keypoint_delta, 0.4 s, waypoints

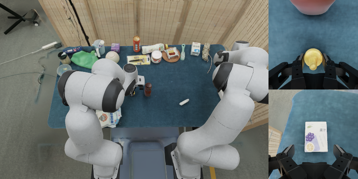R 639 1010 476, 9 88 -46, -98 0 -18, 85. L -39 1060 468, 0 100 0, 3 0 -100, 38. Camera 1088, -2 91 42, 100 2 0

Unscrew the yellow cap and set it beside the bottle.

R498506495496501500504500501 L500500500500500476499501524
